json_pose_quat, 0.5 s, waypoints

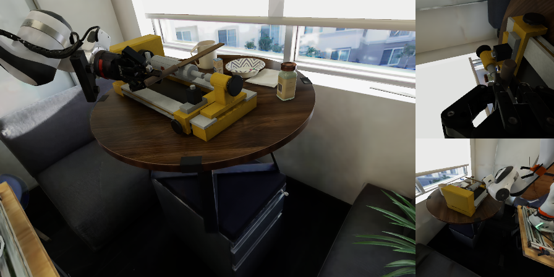R 549 -57 136, 46 -86 -23, 5 29 -96, 20. Camera 218 -588 370, 54 59 -60, 67 -73 -11
{"arm": {"position": [0.549, -0.057, 0.136], "rotation": [0.205, -0.124, 0.776, -0.584], "gripper": 0.020}}

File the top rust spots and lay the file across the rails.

{"arm": {"position": [0.553, -0.050, 0.162], "rotation": [0.189, -0.138, 0.772, -0.591], "gripper": 0.000}}
